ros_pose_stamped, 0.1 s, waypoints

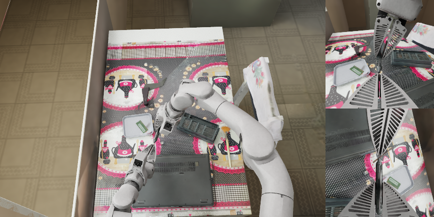R 588 31 127, 5 31 -95, 31 90 31, 15. L 501 65 117, 82 -29 -50, -33 -94 0, 3. Camera 36 6 1309, 49 1 -87, -2 -100 -2
right_pose: {position: {x: 0.5877, y: 0.0312, z: 0.1267}, orientation: {x: -0.158, y: -0.975, z: -0.158, w: 0.001}}
right_gripper: {position: 0.0151}
left_pose: {position: {x: 0.5014, y: 0.0653, z: 0.1170}, orientation: {x: 0.854, y: -0.146, z: 0.492, w: 0.085}}
left_gripper: {position: 0.0025}

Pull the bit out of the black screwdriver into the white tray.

right_pose: {position: {x: 0.5881, y: 0.0314, z: 0.1271}, orientation: {x: -0.157, y: -0.975, z: -0.159, w: 0.001}}
right_gripper: {position: 0.0075}
left_pose: {position: {x: 0.4908, y: 0.0692, z: 0.1171}, orientation: {x: 0.853, y: -0.144, z: 0.494, w: 0.085}}
left_gripper: {position: 0.0000}
